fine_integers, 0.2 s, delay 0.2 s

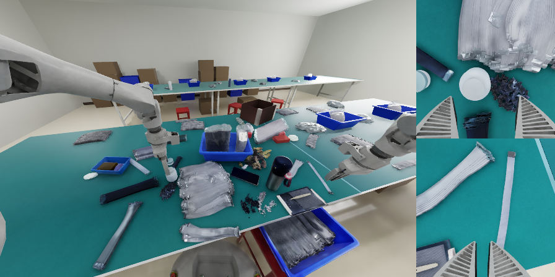R 458 -612 88, 23 2 -97, 1 -100 -2, 17. L 495 272 131, 0 0 -100, -92 -39 0, 90. Base. Camera 52 26 628, 82 2 -57, 2 -100 -1
45793,-61204,8842,-30973,-168,-3634,1727,49464,27234,13132,-26118,17376,-17,9041,0,0,0

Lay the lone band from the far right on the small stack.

45976,-63868,8991,-31232,3891,-3419,1925,49452,27237,13120,-26121,17375,-17,9163,0,0,1
